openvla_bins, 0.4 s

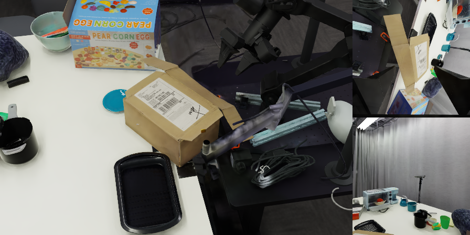R 147 -136 1282, -56 77 31, -63 -15 -76, 86. Camera 1032, 0 -70 -71

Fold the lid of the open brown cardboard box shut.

done
